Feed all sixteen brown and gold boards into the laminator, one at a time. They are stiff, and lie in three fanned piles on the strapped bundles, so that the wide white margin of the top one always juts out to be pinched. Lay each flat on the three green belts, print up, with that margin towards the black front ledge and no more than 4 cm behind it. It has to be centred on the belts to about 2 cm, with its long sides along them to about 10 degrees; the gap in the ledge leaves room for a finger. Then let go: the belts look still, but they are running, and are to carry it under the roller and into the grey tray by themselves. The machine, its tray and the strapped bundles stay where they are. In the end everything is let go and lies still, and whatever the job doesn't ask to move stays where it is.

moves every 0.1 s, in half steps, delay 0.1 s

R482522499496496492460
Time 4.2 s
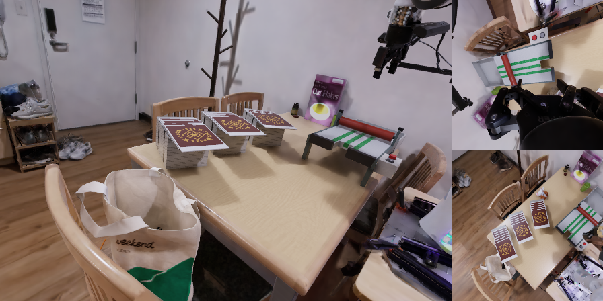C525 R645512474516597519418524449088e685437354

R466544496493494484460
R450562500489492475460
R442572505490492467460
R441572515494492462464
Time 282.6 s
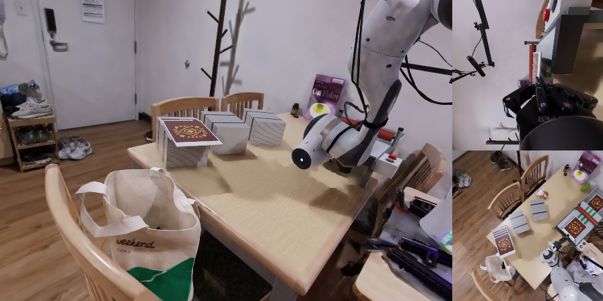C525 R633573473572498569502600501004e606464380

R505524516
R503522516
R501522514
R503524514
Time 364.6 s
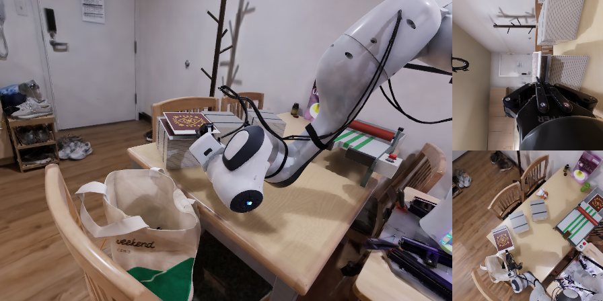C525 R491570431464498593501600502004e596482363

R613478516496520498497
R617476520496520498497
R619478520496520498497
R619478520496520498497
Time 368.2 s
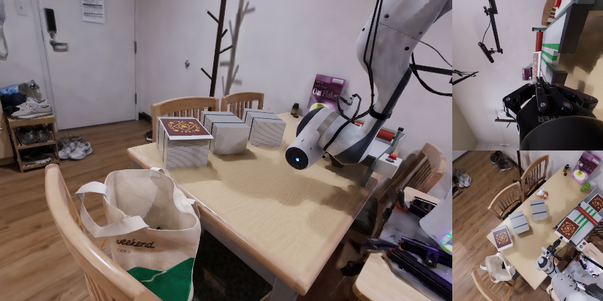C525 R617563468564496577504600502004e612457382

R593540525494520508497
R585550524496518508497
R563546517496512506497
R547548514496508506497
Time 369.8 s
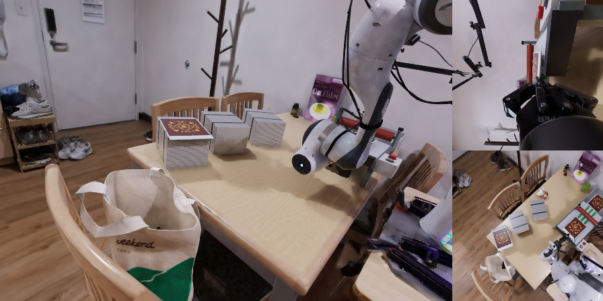C525 R635577475572497569503600501004e606466390

R500514508496498506497
R500512508496498506497
R502512508496498506497
R502510506
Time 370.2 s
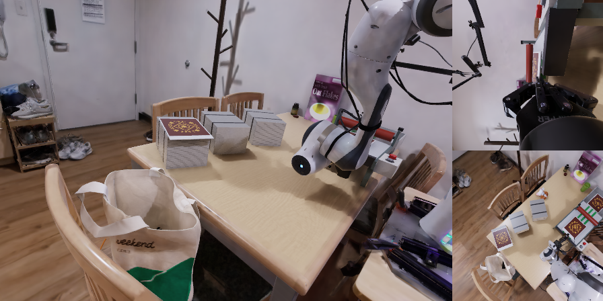C525 R635578476572498570502600500004e606467391

R502504504
R502502500
hold
R500498496
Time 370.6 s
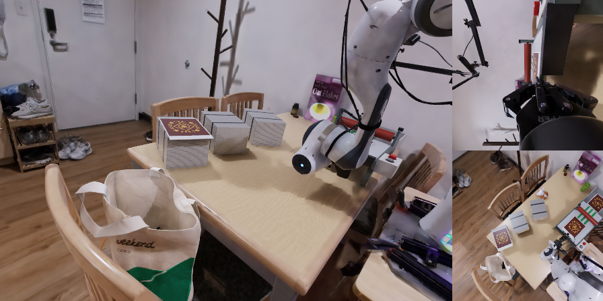C525 R635579477572500570501600500004e606467391

R500496496
R500496496
R500496496
R500498496
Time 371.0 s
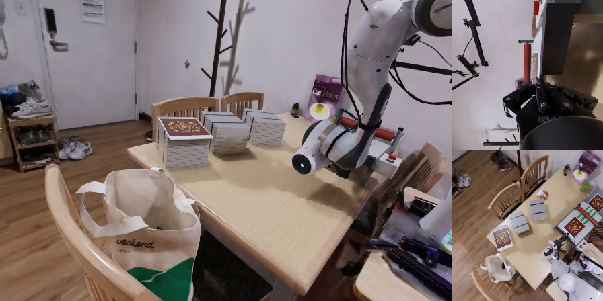C525 R635579477571500570501600500004e606467391

R502498496
R502498496
R502500496
hold
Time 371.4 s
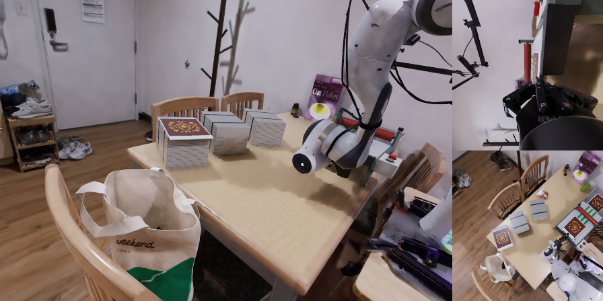C525 R636579476572500570501600499004e606466391

hold
hold
hold
hold
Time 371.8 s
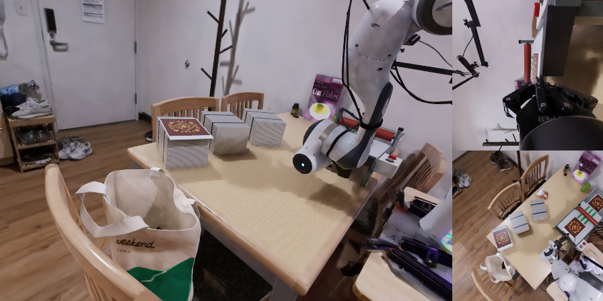C525 R636579476571500570501600499004e606466391

hold
hold
hold
hold
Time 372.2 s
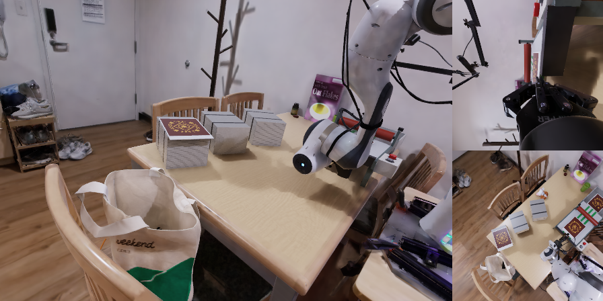C525 R636579476571500570501600499004e606466391

hold
hold
R498498500502500500527
R498498500502500500527
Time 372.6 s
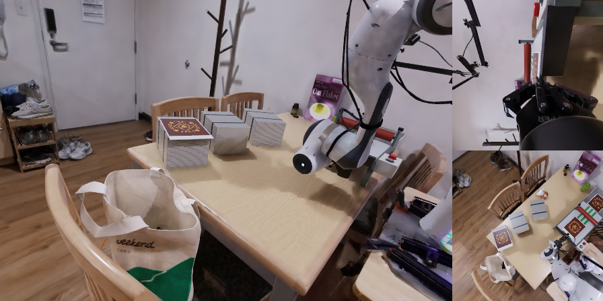C525 R635579476571500570501600499005e606466391

R498498500500500500525
R500498500500500500516
R500498500500500500508
hold
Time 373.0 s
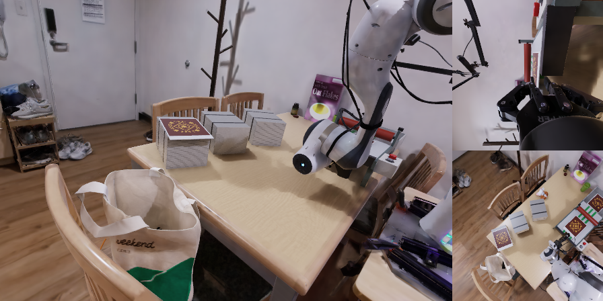C525 R635579476571500570500600499031e606466391

hold
hold
hold
hold
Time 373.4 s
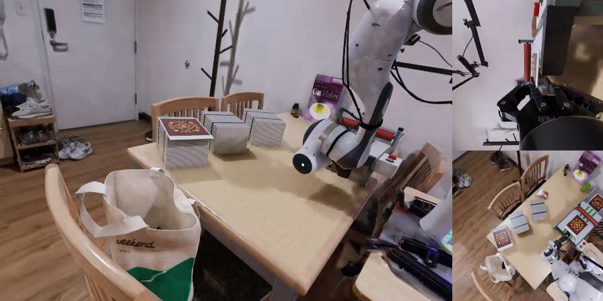C525 R635579476571500570500600499031e606466391

hold
hold
hold
hold
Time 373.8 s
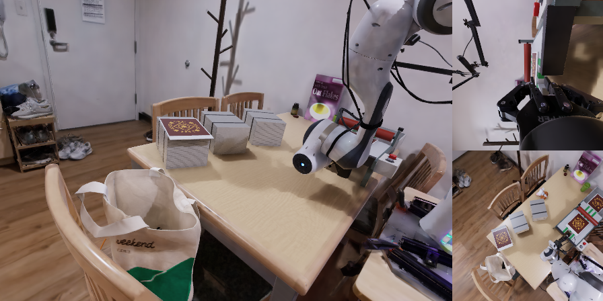C525 R635579476571500570500600499031e606466391

hold
hold
hold
hold
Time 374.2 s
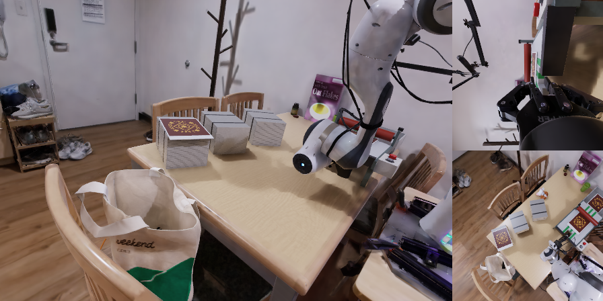C525 R635579476571500570500600499031e607466391

hold
hold
hold
hold
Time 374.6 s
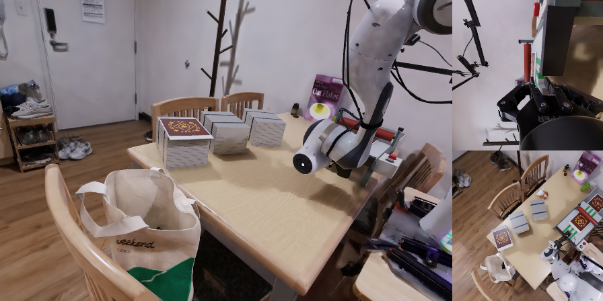C525 R635579476571500570500600499031e607466391

hold
hold
hold
hold
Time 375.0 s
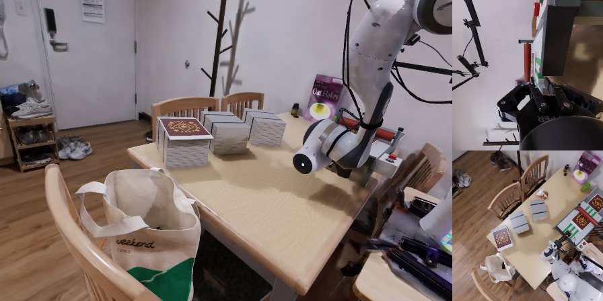C525 R635579476571500570500600499031e607466391

hold
hold
hold
hold
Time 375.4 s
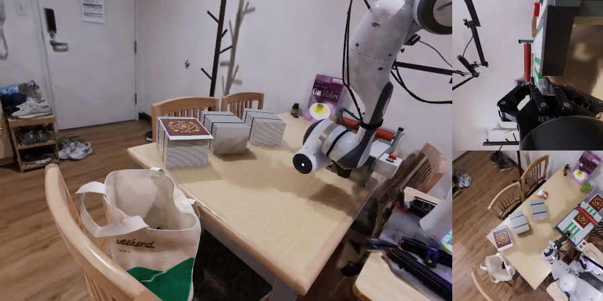C525 R635579476571500570500600499031e607466391

hold
hold
hold
hold
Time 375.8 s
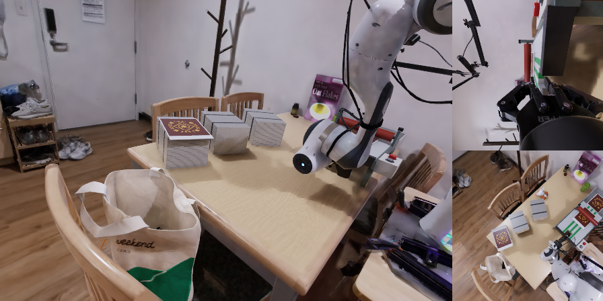C525 R635579476571500570500600499031e607466391

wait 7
R491494490
R479486479
R464468464
R454454450
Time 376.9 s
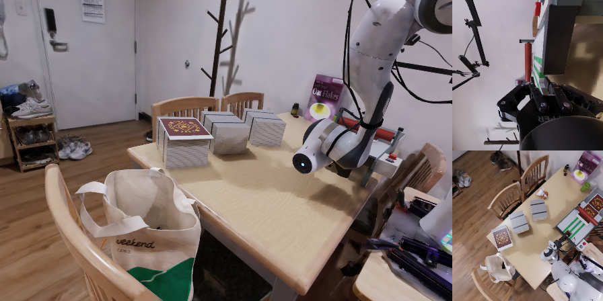C525 R633577475570499571501600500031e607464389

R445452437498500500500
R439454433496500502500
R433464437496496502500
R429474440494494502500
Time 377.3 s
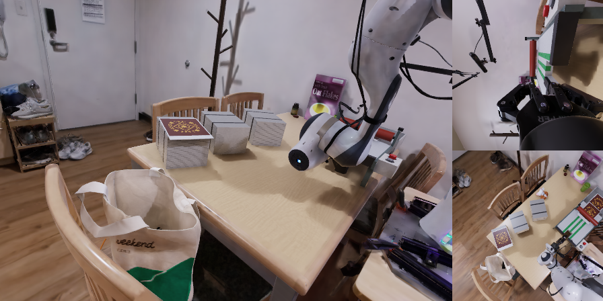C525 R623569469568499574501600501031e610460385

R425484444494490502500
R422490448494490502500
R416496452496488502500
R412498456496488502500
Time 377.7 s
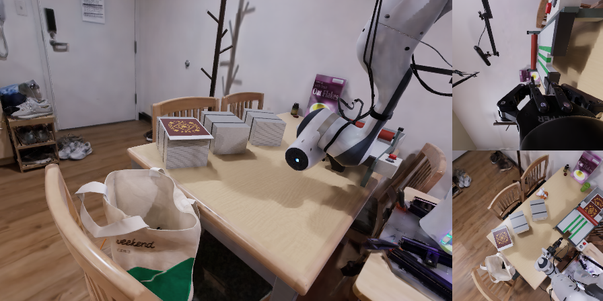C525 R613566463562501579500600500031e612457380

R410502460496486502500
R408506461496486502500
R406508463496484502500
R404508465496482500500
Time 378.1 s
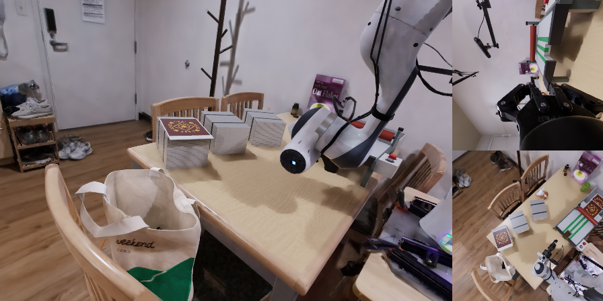C525 R599566457553503584497600498031e612457376

R399510467498480500500
R399512469498480498500
R399516471500478498500
R399520471500478498500
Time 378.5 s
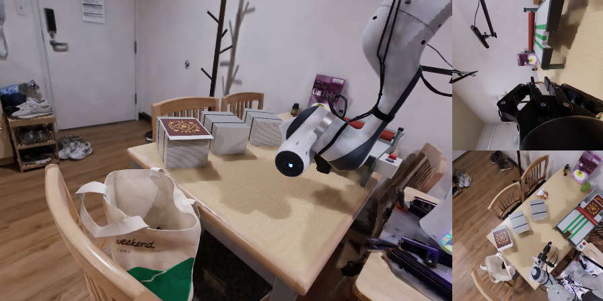C525 R585565452543505590496600496031e612457373

R399524471500478498500
R397528469500478498500
R397530469500478498500
R395532469500478498500
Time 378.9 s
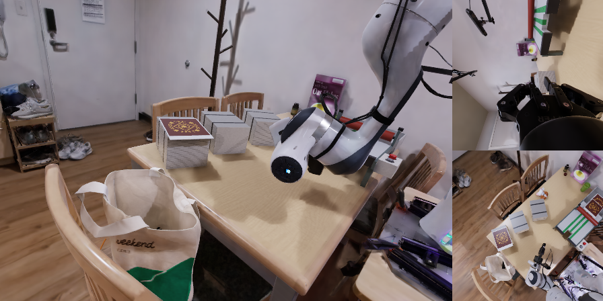C525 R571565448532505595496600496031e610459370

R395534471498476498500
R395536471498476496500
R395538469498476496500
R395542469498476498500
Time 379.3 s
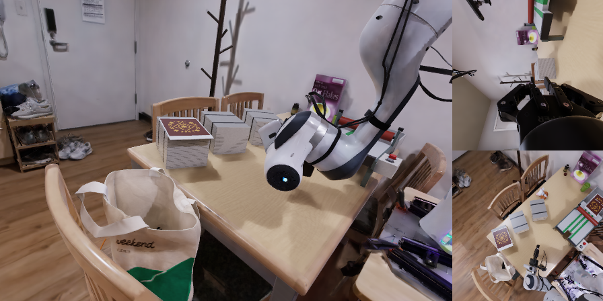C525 R557565444520503598496600497031e608462367

R395542469498476498500
R395544469498474498500
R395544469496474496500
R396544467496474496500
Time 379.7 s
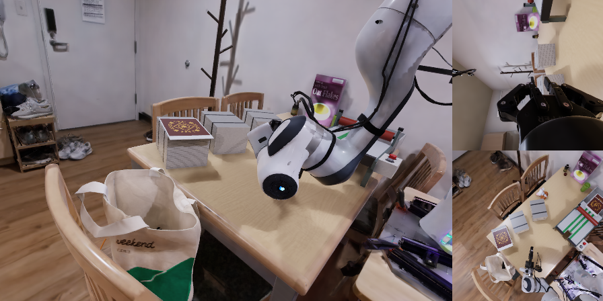C525 R543566440506502600496600498031e606465365

R396544467498474496500
R396544467498474496500
R396544467498474496500e468548498
R396546467498474496500
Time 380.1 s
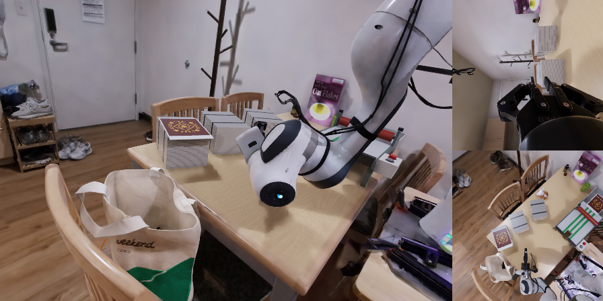C525 R531566436494501600496600499031e604467364

R395546469498474496500
R395550473498474494500
R395550475498474494500
R397552477498476494500
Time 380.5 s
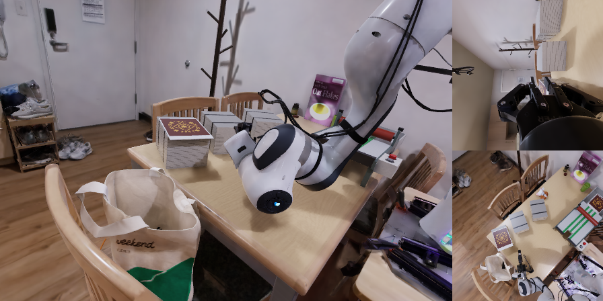C525 R515567431478499598497600500031e601472363

R397554479498476494500
R399554483498478494500
R422552490498484494500
R430552497498488494500
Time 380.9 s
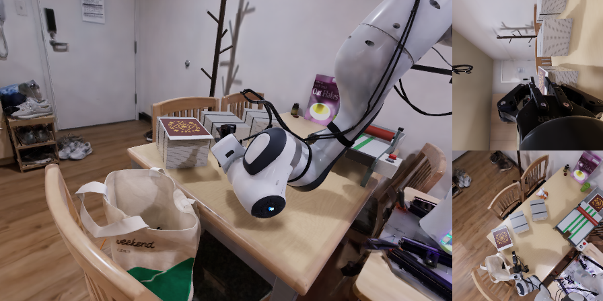C525 R502569427467498594498600501031e599476362

R436554501498490494500
R438554501496492494500
R444552501496492494500
R452552504496496494500
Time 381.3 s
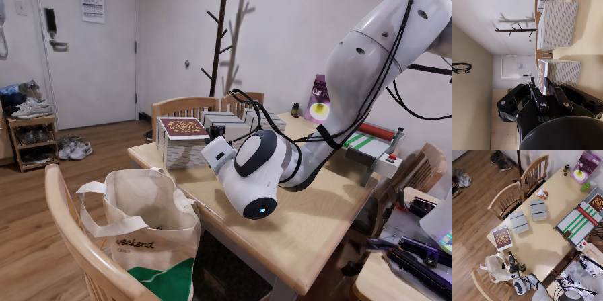C525 R495570427463497593498600502031e597479363

R460552506496496494500
R464552506496498496500
R468552506496498496500
R468552506496498496500
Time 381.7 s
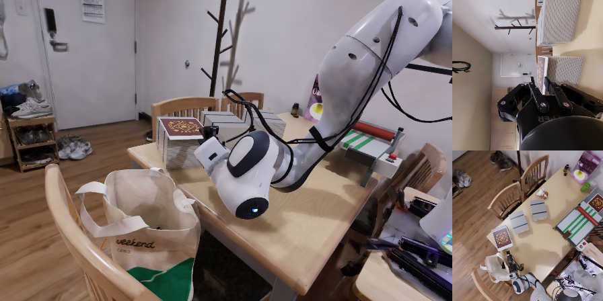C525 R491571428462497592499600502031e595483363

R470552507496498494500
R472550507494498494500
R478548505494500496500
R482544503494500496500
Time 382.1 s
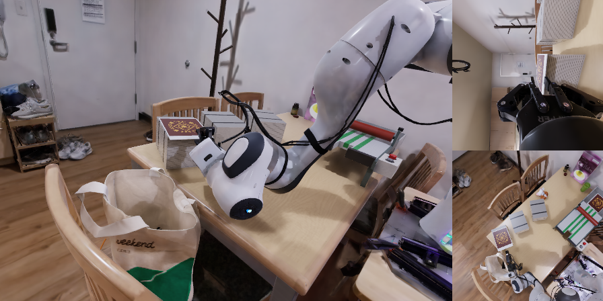C525 R488573428462497592499600503031e594485364

R488544501496500496500
R490544500494500496500
R492544500494500494500
R492544500494500494500
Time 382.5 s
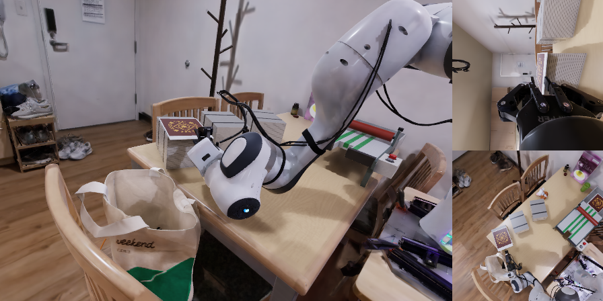C525 R487573428461498592499600502031e594487364

R494538502
R498528502
R500516502
R502506500
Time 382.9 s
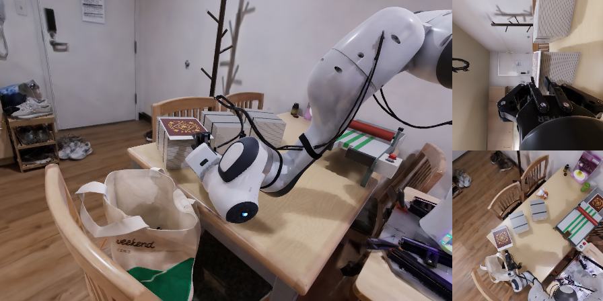C525 R486578429461499592501600501031e593489364

hold
R504496498
R504498498
R504498498
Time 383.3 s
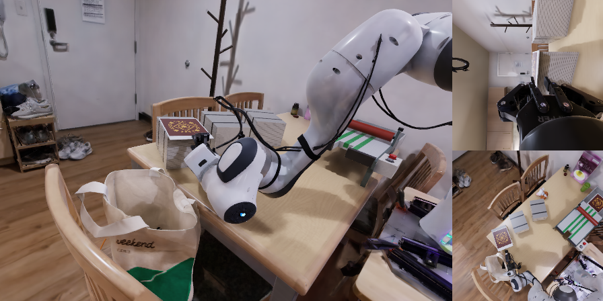C525 R486578429462500592501600500031e593490365

R504498498
R504496498
R504496500
R504496500
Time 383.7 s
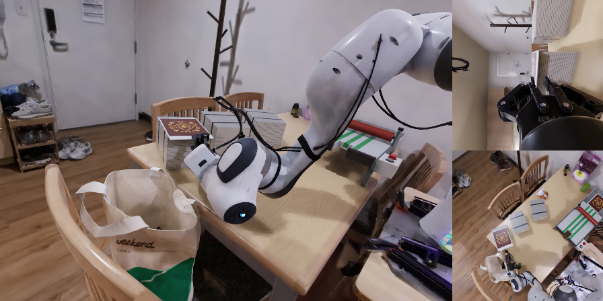C525 R486579429462500592501600500031e593490365

R504496500
R504496500
R504496500
R504498500
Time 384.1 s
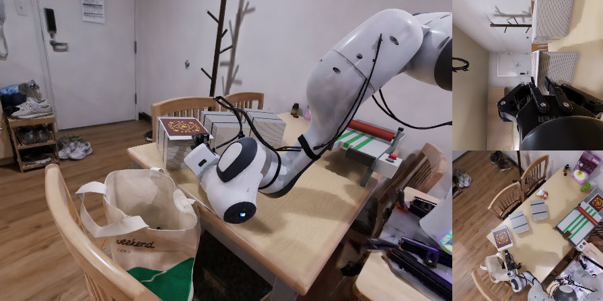C525 R486578429462500592501600500031e593490365

R504498500
R504500500
R504500500
hold
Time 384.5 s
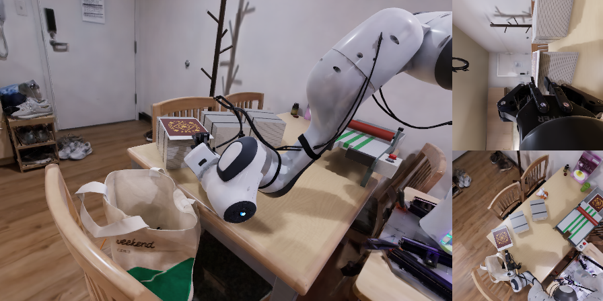C525 R486578429462500592501600500031e593489365

hold
R493498518
R486498535
R480498545
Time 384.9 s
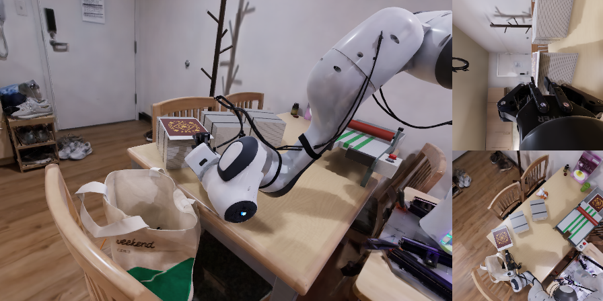C525 R487578430463501593502600500031e593489366

R474500549
R470498533
R469498517504494502500
R472500505504492502500
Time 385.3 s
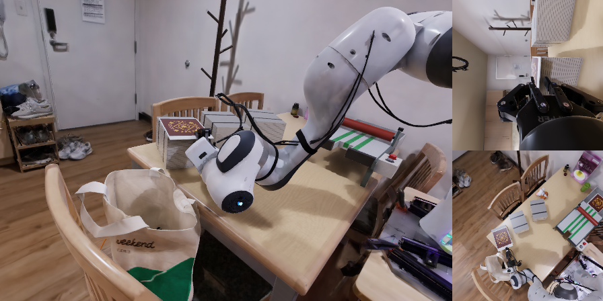C525 R487578436465502594502600498031e592489368

R472502499506492502500
R472502499506492502500
R474502499506492502500
R476504499504494502469
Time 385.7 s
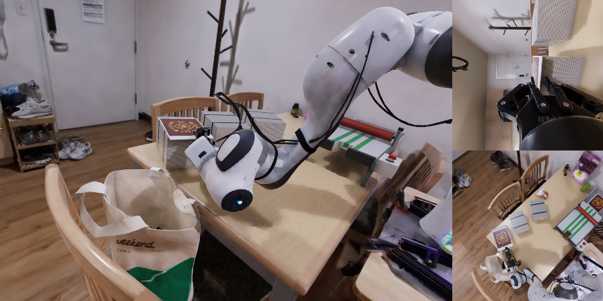C525 R486577436463502593502600499031e592490368

R484504499504496502469
R490504500502498502472
R494502498502498502482
R498500498500500502491
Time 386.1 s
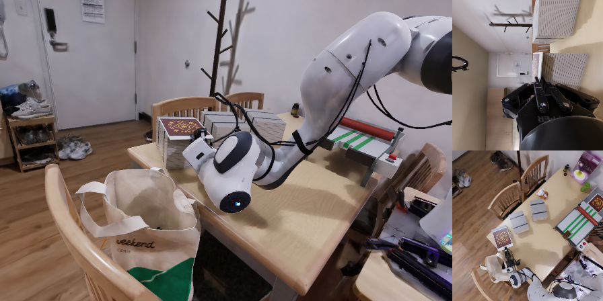C525 R484578436462500592501600501004e592491368

hold
hold
R502498500
R504498502
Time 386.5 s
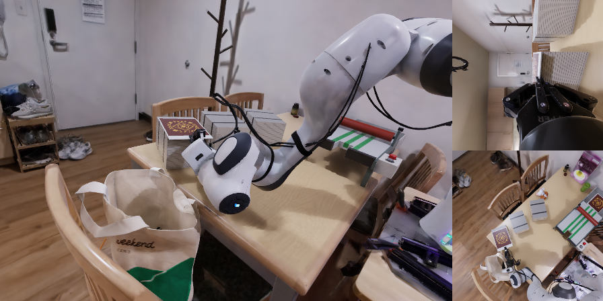C525 R483578436461500592501600501004e592492368

R504498502
R504498502
R504498502
R504498502
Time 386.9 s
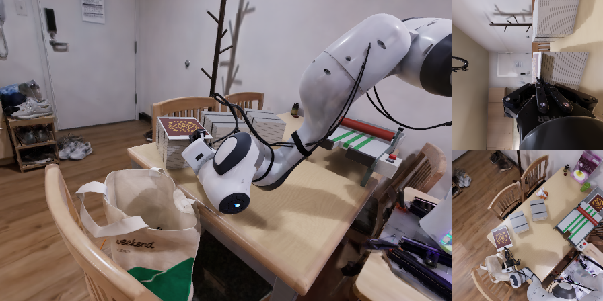C525 R483578436461500592500600501004e592492368

R504498502
R504488502
R504478500
R506464492
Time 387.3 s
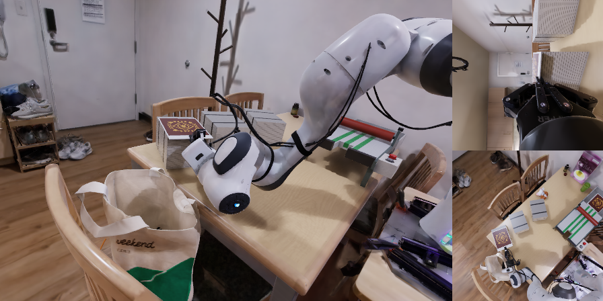C525 R483578436461499592500600501004e592491368

R511454485
R513464485
R517476487
R518488491500500494497
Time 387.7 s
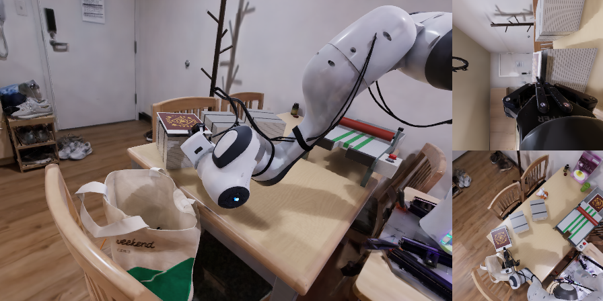C525 R482573435461499592498600500004e593489368

R520496495500500494497
R518496495500502494497
R514496495
R508494496
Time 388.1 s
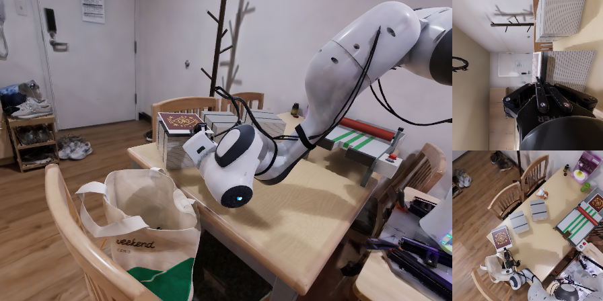C525 R484573435461500592499600500004e593487367

R506494498
R504498500
hold
hold
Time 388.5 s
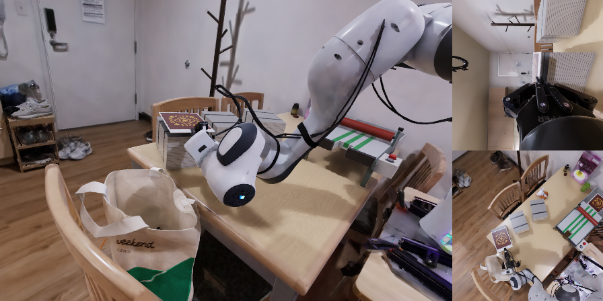C525 R484572434461500592501600500004e594486367

hold
hold
hold
hold
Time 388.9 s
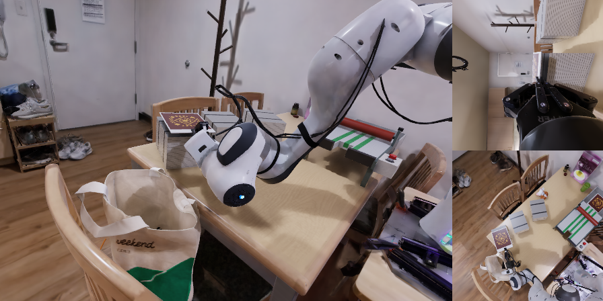C525 R485572434462500592501600500004e594486367

hold
hold
hold
hold
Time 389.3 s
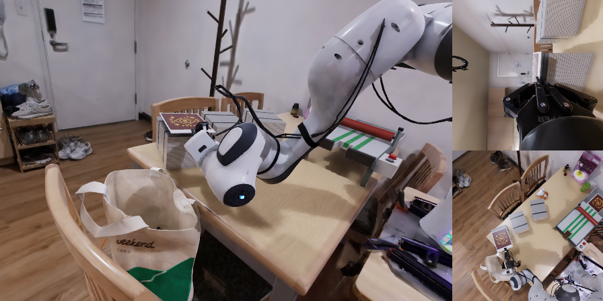C525 R485572434462500592501600500004e594486367

hold
hold
hold
hold
